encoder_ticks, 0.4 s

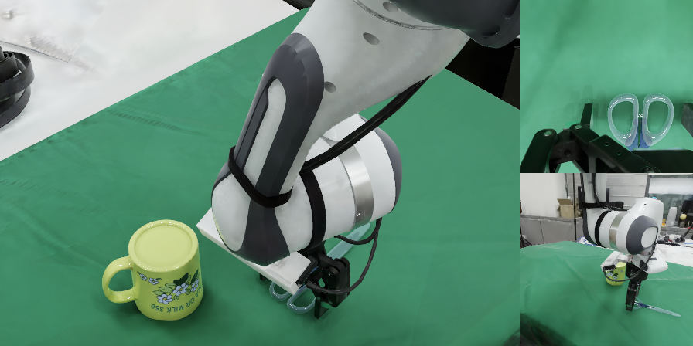R joints -20 23 2 -143 -2 165 68, 431 -141 10, -2 2 -100, 100 9 -2, 85. Camera 1 319 813, 53 -50 -69, -68 -73 0
1816,2315,2068,419,2023,3927,2822,85

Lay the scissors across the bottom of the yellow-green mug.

1830,2325,2055,418,2005,3953,2841,85
